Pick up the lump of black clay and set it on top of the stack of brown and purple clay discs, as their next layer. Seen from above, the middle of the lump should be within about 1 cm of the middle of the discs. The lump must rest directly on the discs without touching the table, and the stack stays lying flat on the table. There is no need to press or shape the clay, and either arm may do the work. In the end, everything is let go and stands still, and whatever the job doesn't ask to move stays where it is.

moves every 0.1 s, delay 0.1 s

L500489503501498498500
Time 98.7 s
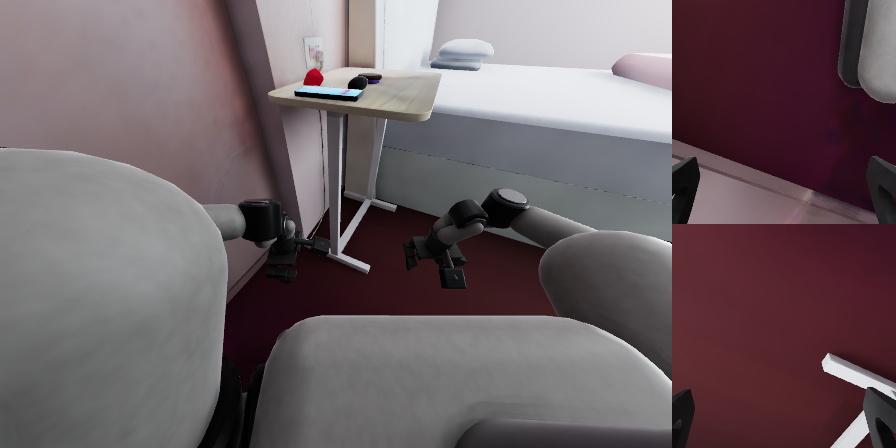C546 R560619316502600498400502501089e619559257 L467618316499600498501498400089e413528263

L502477505501497495500
L501460512503495493500
L502451514503493492500
L501447514503493492500e504465482
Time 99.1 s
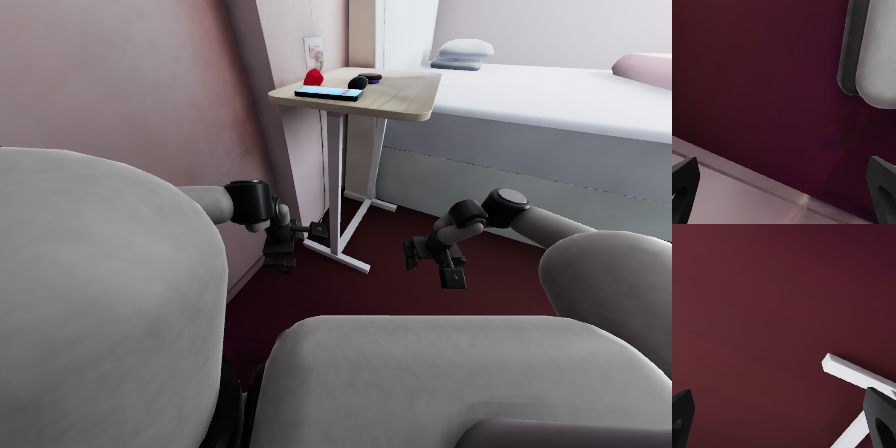C546 R560619316502600498400502501089e619559257 L467607319506600500507500400089e413524260

L501449513503493491500e506466481
L499446519505492492500
L500445520505492492500
L501448515503493491500
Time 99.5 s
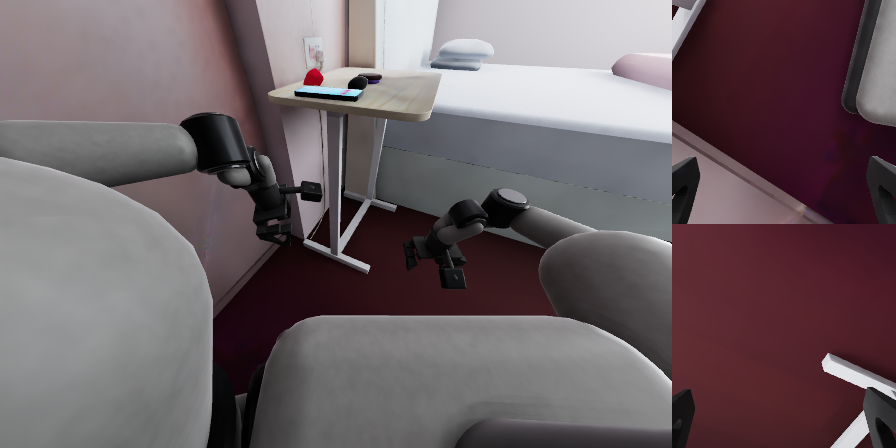C546 R560619316502600498400502501089e619559257 L469583326520598507519503402089e414512253

L501449515503493491500
L501449516503493491500
L502449516503493491500e507485494
L502449517503492491500e507487497
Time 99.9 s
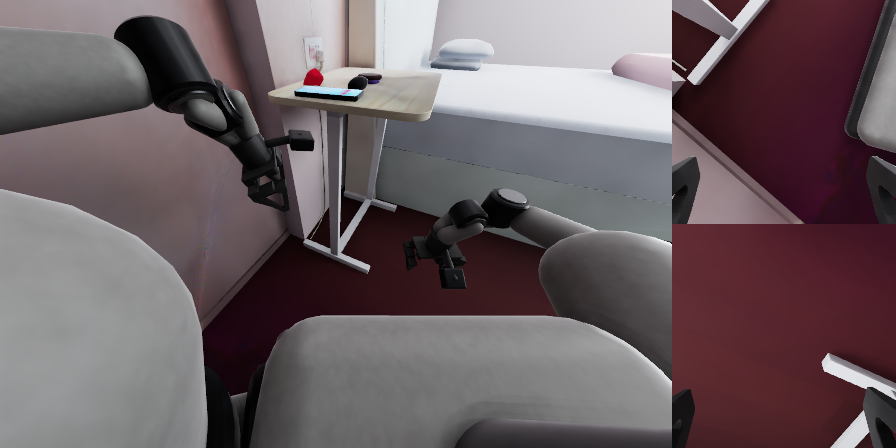C546 R560619316502600498400502501089e619559257 L469565333530595514529505404089e415507250

L505447518503493491500
L507448518503494491500
L505451518502494491500
L506451518502494491500
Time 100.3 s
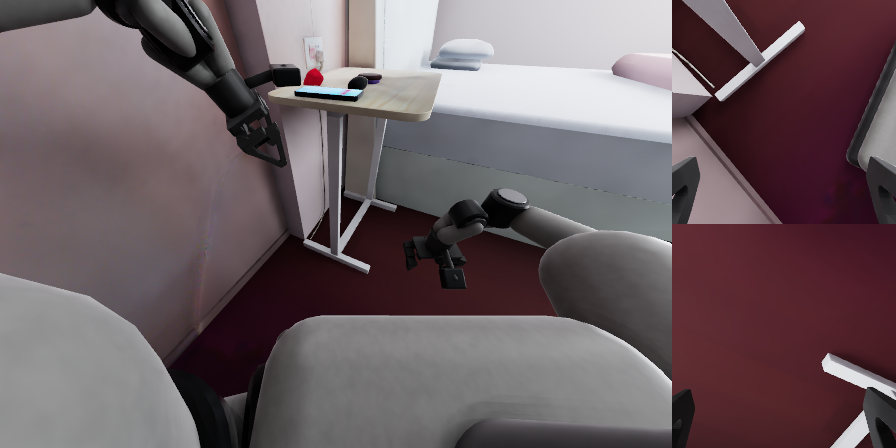C546 R560619316502600498400502501089e619559257 L469544341539589522540505409089e418503251

L506451519503493490500
L508452520503494490500
L507452522502494491500
L508453523502494491500
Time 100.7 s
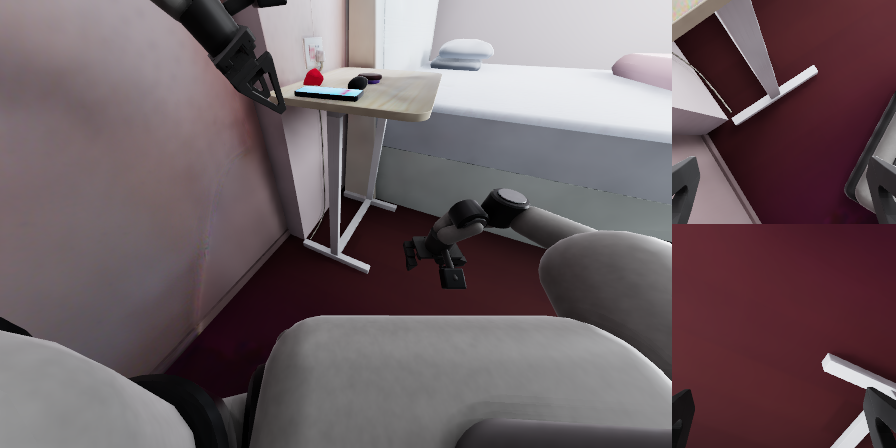C546 R560619316502600498400502501089e619559257 L470523350547582531551503414089e421501257

L508453525503494491500
L507473514502497494500
L506493503
L503501498
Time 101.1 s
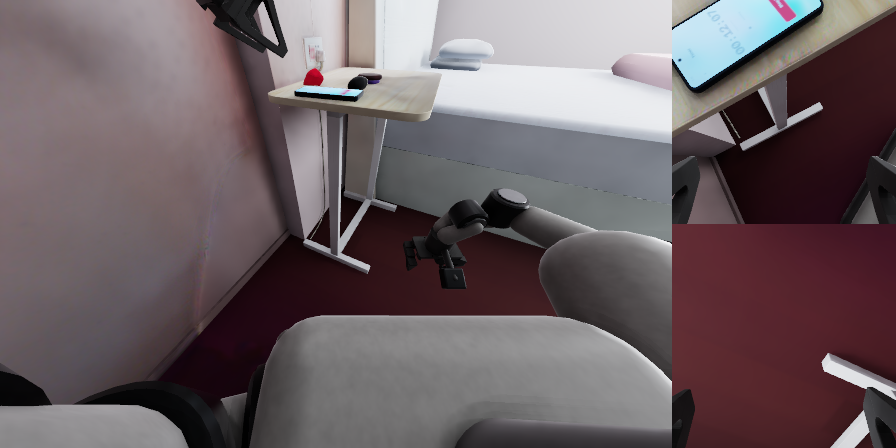C546 R560619316502600498400502501089e619559257 L471508358552576538558501418089e425499264

L501501499
L501501499
L501501499
L501501499
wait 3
B505499497
B510499494
B515498492
B518498490
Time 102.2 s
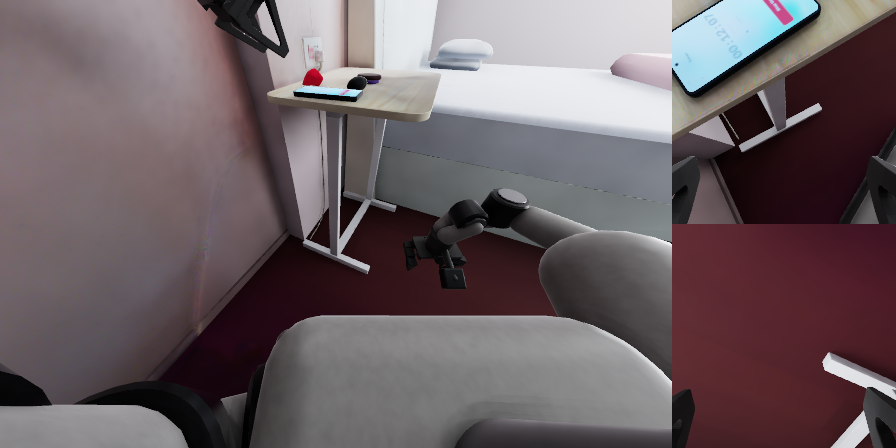C546 R561619317502600498400502501089e619559258 L472508358553576538557501418089e425499266

B518497489
B518497489
B518497489
B518497490
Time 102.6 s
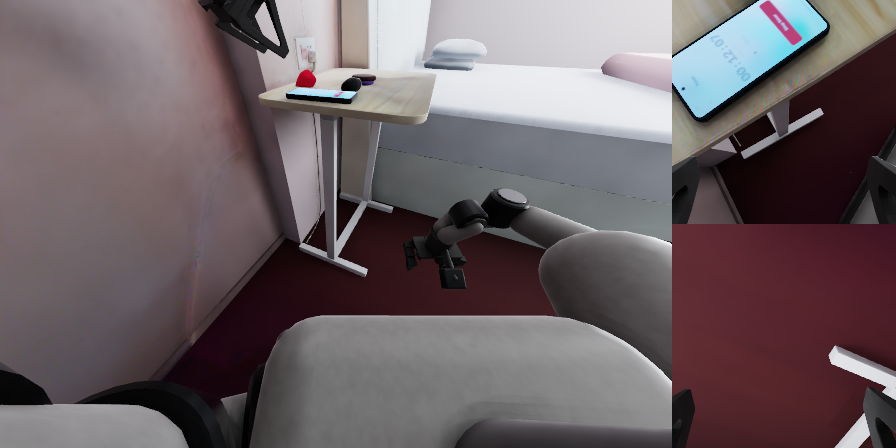C545 R562619320502600498400502500089e621559262 L473508361552576538558501418089e427499268

B518496490
B518496490
B518496490
B519497489
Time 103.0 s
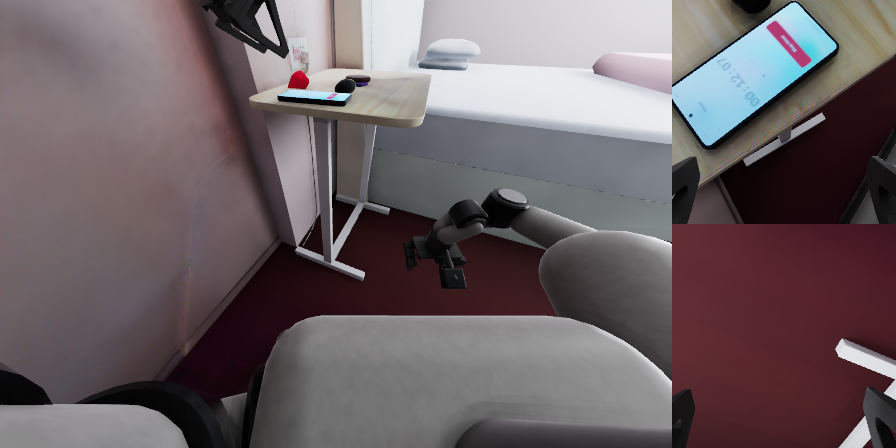C546 R562617322502600498400502501089e621558263 L474507363553576538557501418089e427498270

B519497490
B519497489
B518497489
B518497490
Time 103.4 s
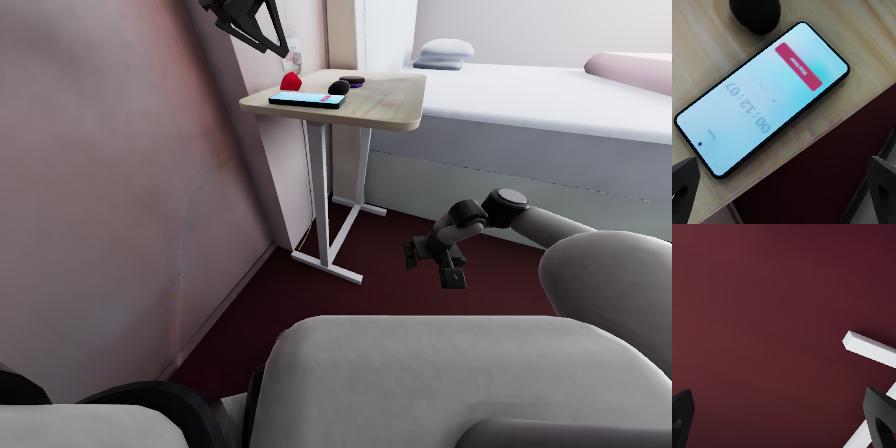C546 R559615321502600498400502502089e616556261 L470505363553576537556501417089e423495270

B518497490
B518497490
B519496489
B519496489
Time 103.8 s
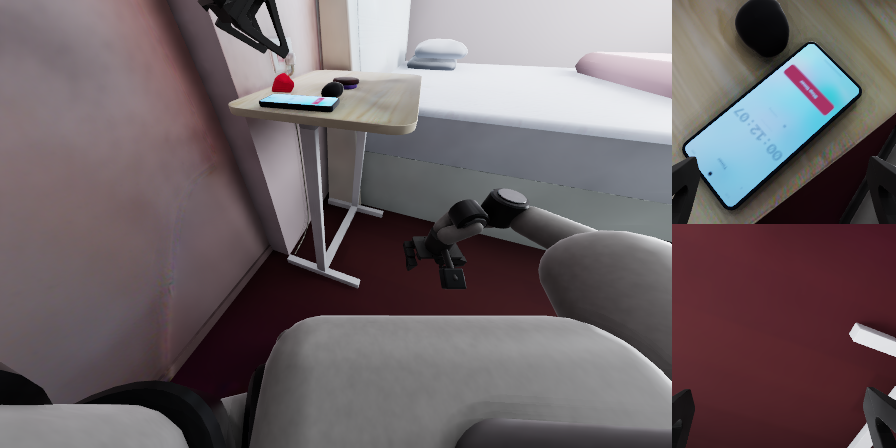C546 R563614322502600498400502500089e622554263 L475503362552576538558501418089e428494269

B519496489
B518497490
B518497490
B518497490
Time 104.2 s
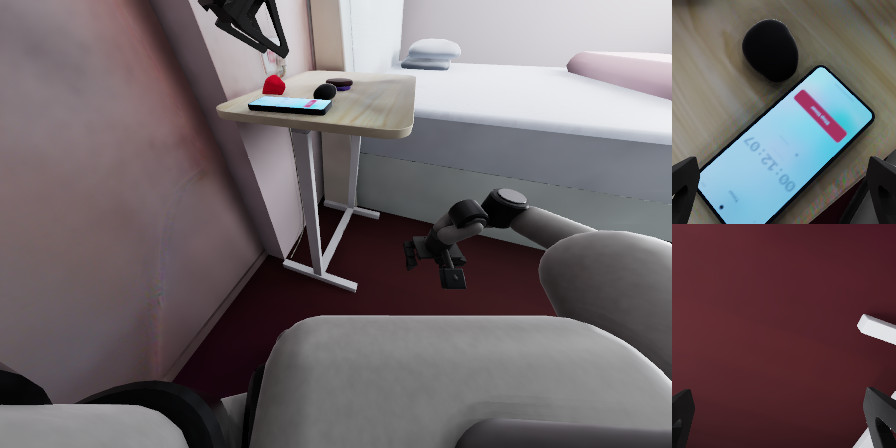C546 R565619322502600498400502501089e623559263 L477509363553576537557501418089e430499271

B518497490
B519497489
B519497489
B519497490
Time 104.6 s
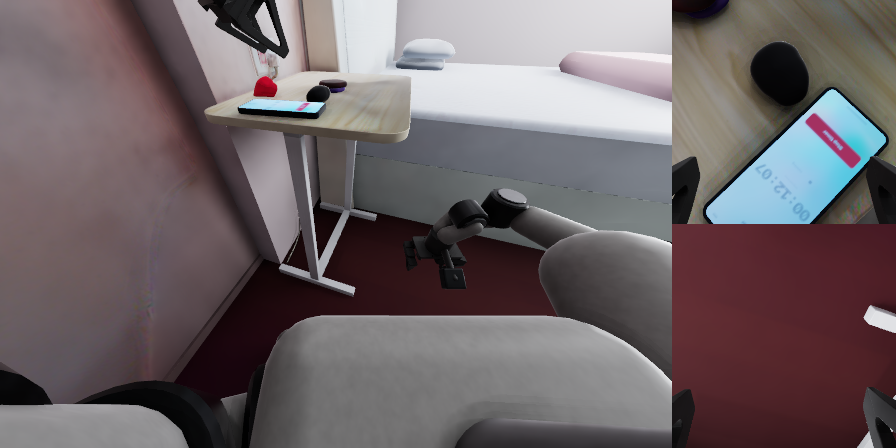C545 R563618324502600498400502499089e623558266 L474507363552576539559501419089e429498269

B518497490
B518497490
B518497489
B518496489
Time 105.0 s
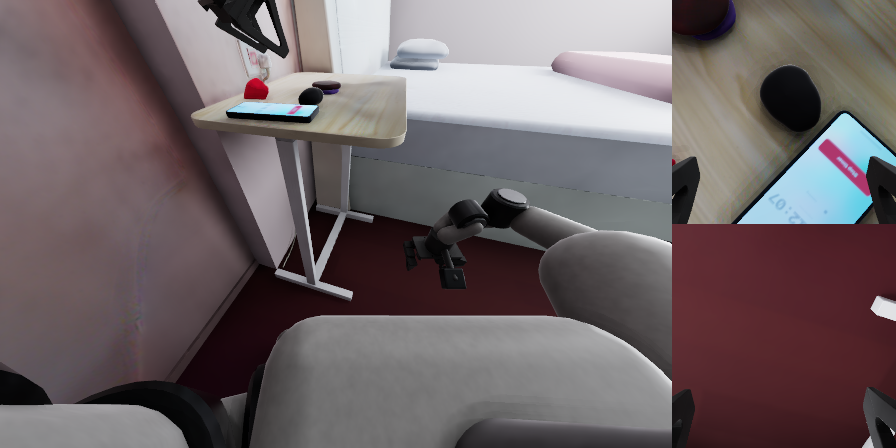C546 R563617321502600498400502501089e621558261 L475507362553576537557501418089e427498270

B519496489
B519496490
B519497490
B519497490
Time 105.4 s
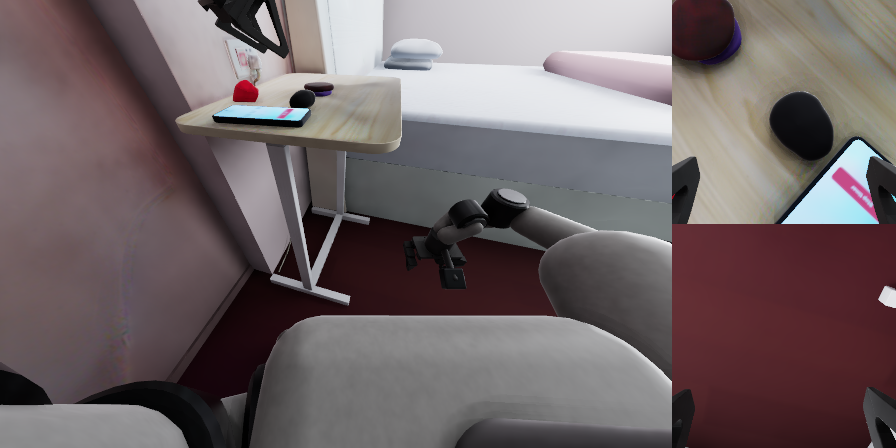C546 R562619320502600498400502501089e621559260 L474508361553576538557501418089e427499268

B518497490
B513498493
B509498496
hold
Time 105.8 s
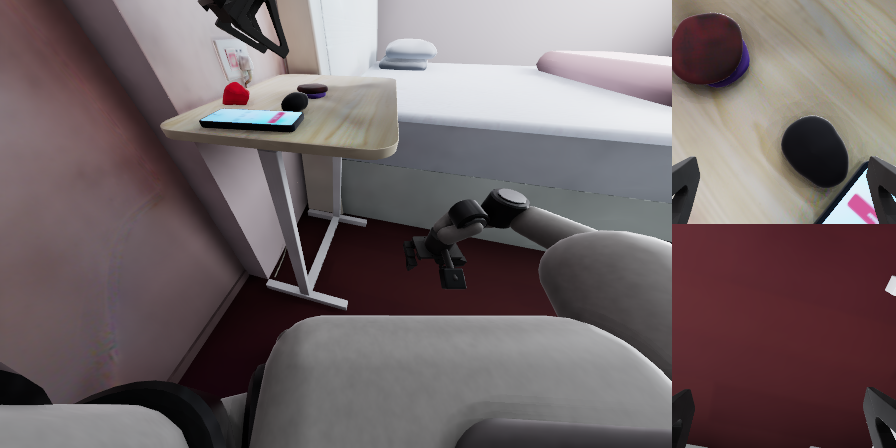C546 R562617320502600498400502501089e621557261 L474507361553576538557501418089e427497268

hold
hold
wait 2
L503502495499495501500
L505504491498490502500
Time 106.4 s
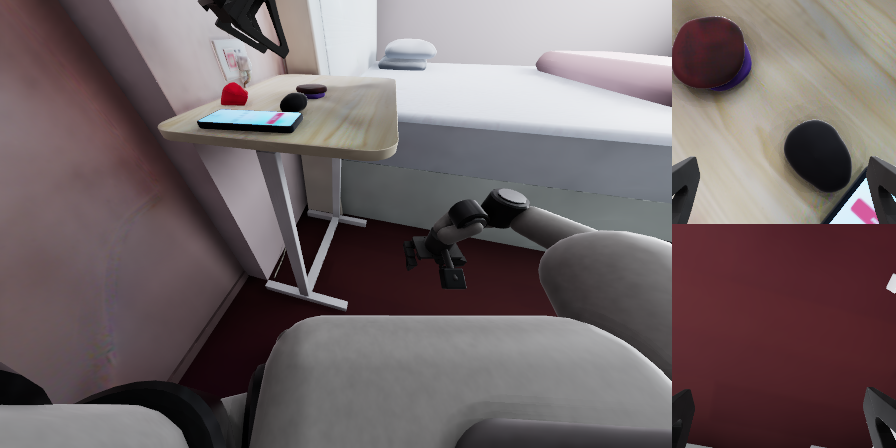C546 R562617320502600498400502501089e620557261 L473507361552577538559501419089e427497268

L506507489498487502500
L505508490499485502500
L506514491498484502495e504493494
L504518493497484502495e510485486
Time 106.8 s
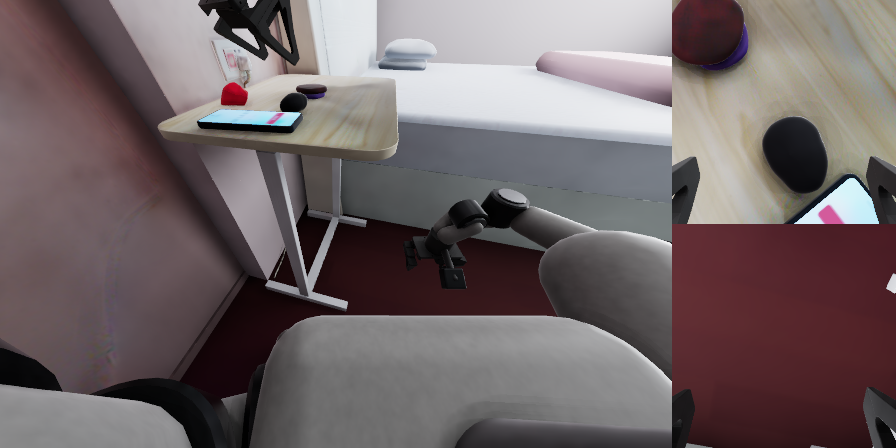C546 R562617320502600498400502501089e620557261 L477513355540580545575499434087e427496267

L503510497499484502494
L504501500502484502500
L506507502501489502500
L505509504501494501500e513488491
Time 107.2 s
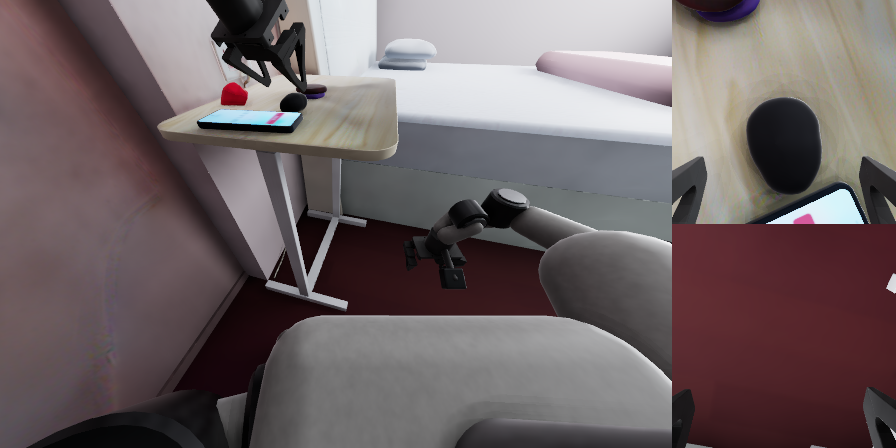C546 R562617320502600498400502501089e620557261 L478519353529582549586500450082e431492263

L503508506501495500500e513489491
L504503503501496500500
L506498503503498500500
L502501503
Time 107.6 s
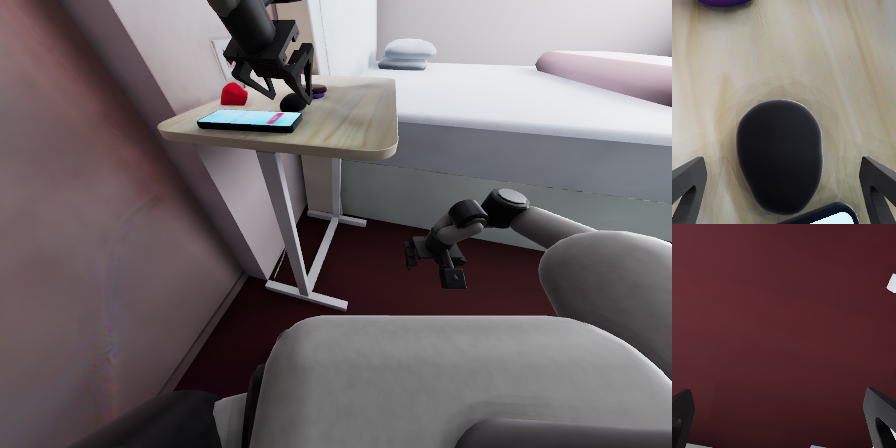C546 R562617320502600498400502501089e620557261 L479522355525583551590500456082e435488260

L500504503500499500495e510492494
L500504503500499500495e512491493
L503497504
L504495504503500500500
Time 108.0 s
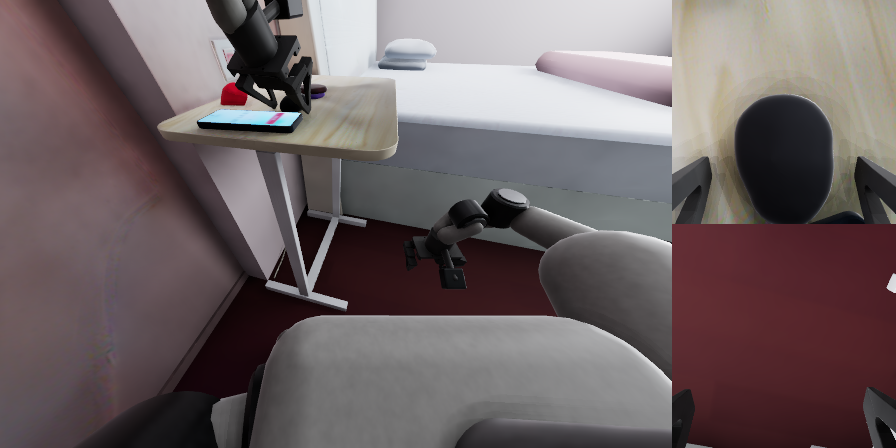C546 R562617320502600498400502501089e620557261 L479525355524583550590500457076e438486259

L502502504
L501503504e507495497
L500502503501500500495e507495497
L501496502502501500495
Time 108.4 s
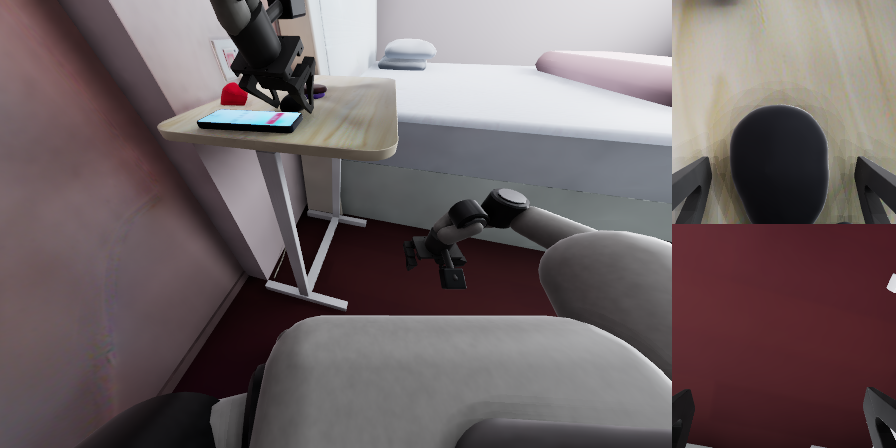C546 R562617320502600498400502501089e620557261 L479527356524583550590500457075e439486259

L501496503502501500492
L501498502501500500492
L501497502501500500492
L501498502501500500492
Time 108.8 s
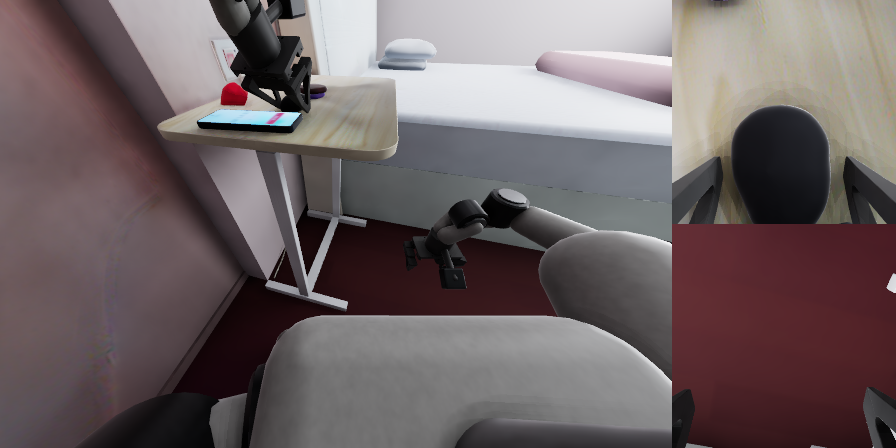C546 R562617320502600498400502501089e620557261 L479527356524583551590500457063e439485258

L500498501501500500492
L500499501500500500492
L500500500500500500492
L500501500500500500492
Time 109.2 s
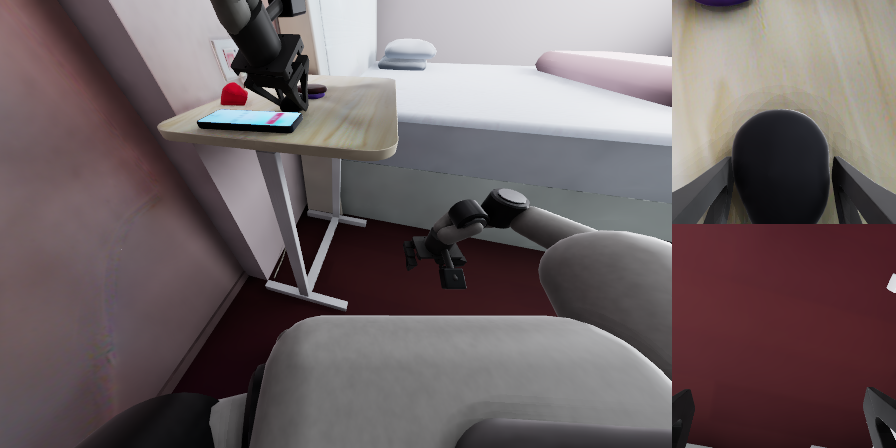C546 R562617320502600498400502501089e620557261 L479526356524582551590500457050e439485258

L500501499500500500492
L499500500500500500492
L499500500500500500492
L499501500500500500492
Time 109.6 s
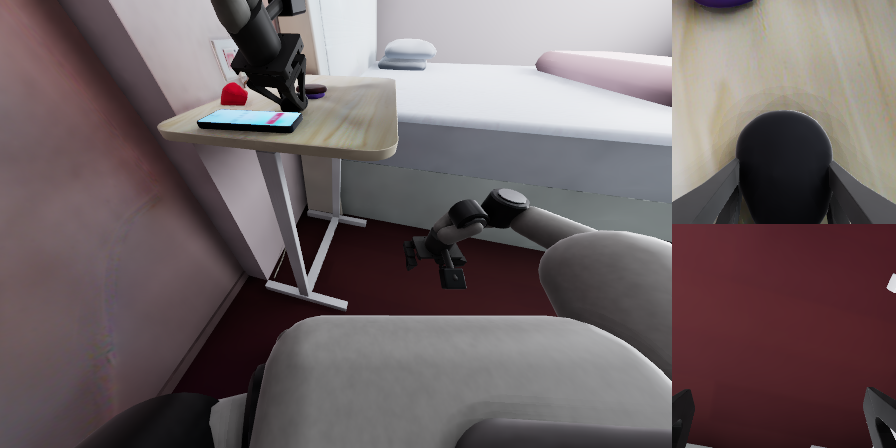C546 R562617320502600498400502501089e620557261 L479526356524582551590500457041e439485258

L500501500500500500495
L500501500500500500495
L500500500500500500506
hold
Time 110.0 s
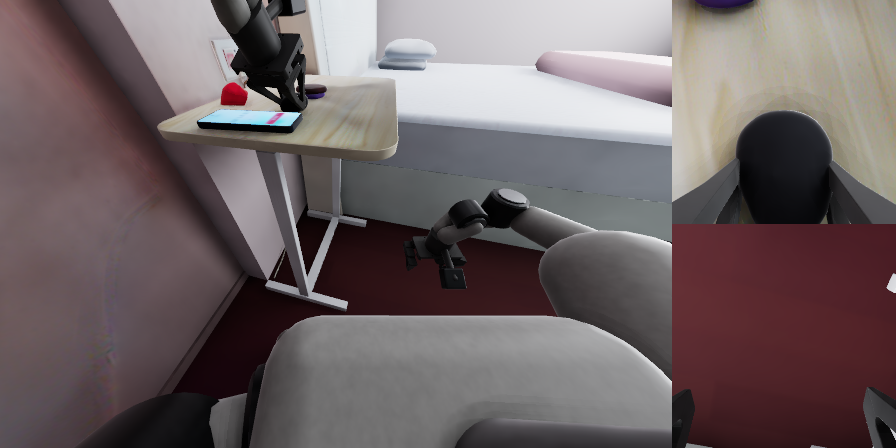C546 R562617320502600498400502501089e620557261 L479526356524582551590500457041e439485258

hold
hold
L500490502
L500480504
L503471518500503500500
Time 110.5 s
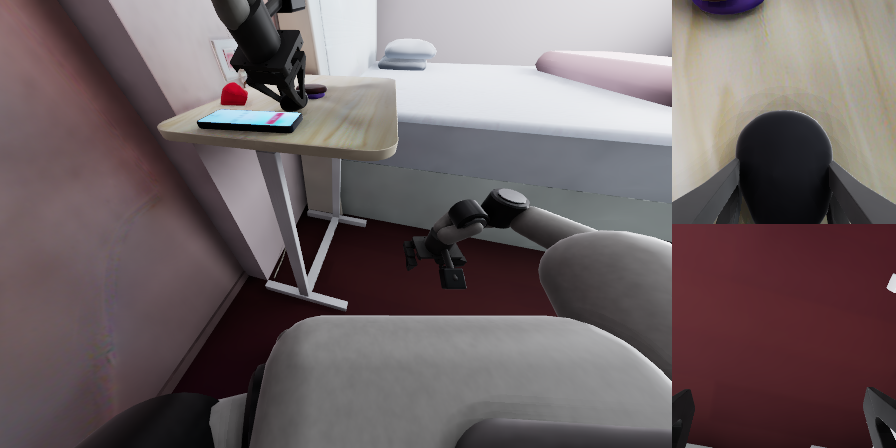C546 R562617320502600498400502501089e620557261 L479522358525582552590500457041e441485261

L504471530499507501500
L505485536498507500500
L504502533497505500500
L504506528497505500500e519504526
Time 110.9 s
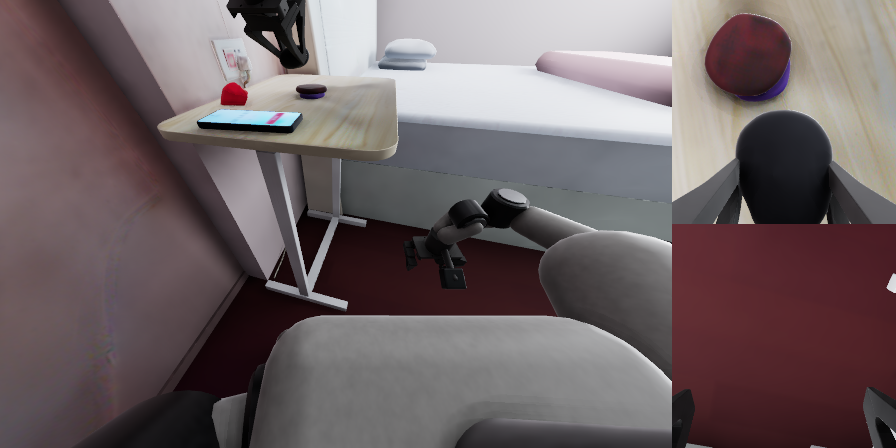C546 R562617320502600498400502501089e620557261 L480511371528581552586502449041e446485271

L504504516497503500500e516500513
L505500512499503500500
L505499513500503500500
L504500514
